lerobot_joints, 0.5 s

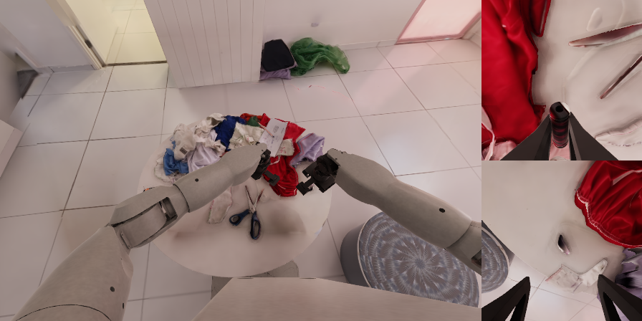R joints -22 -47 54 99 48 -8 78, 465 -236 129, 5 -8 -100, 82 58 -1, 65. L joints 37 21 -71 -73 -47 10 72, 531 4 69, 6 1 -100, -75 66 -3, 16. Torso joints -226. Base. Head 0 62. Camera 162 60 894, 47 2 -88, 0 -100 -2
{"right_j1.pos": -22.5, "right_j2.pos": -47.2, "right_j3.pos": 54.0, "right_j4.pos": 98.5, "right_j5.pos": 47.6, "right_j6.pos": -8.1, "right_j7.pos": 77.7, "right_grip.pos": 72, "left_j1.pos": 37.1, "left_j2.pos": 20.6, "left_j3.pos": -70.8, "left_j4.pos": -73.4, "left_j5.pos": -47.0, "left_j6.pos": 10.3, "left_j7.pos": 72.1, "left_grip.pos": 18, "t1.pos": -226.1, "forward.pos": 0.0, "left.pos": 0.0, "turn_left.pos": 0.0, "pan.pos": 0.0, "tilt.pos": 61.9}

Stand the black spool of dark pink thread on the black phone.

{"right_j1.pos": -22.5, "right_j2.pos": -47.2, "right_j3.pos": 54.0, "right_j4.pos": 98.5, "right_j5.pos": 47.6, "right_j6.pos": -8.1, "right_j7.pos": 77.7, "right_grip.pos": 73, "left_j1.pos": 30.0, "left_j2.pos": 29.7, "left_j3.pos": -62.3, "left_j4.pos": -83.0, "left_j5.pos": -38.3, "left_j6.pos": 14.8, "left_j7.pos": 68.1, "left_grip.pos": 1, "t1.pos": -226.1, "forward.pos": 0.0, "left.pos": 0.0, "turn_left.pos": 0.1, "pan.pos": 0.0, "tilt.pos": 61.9}
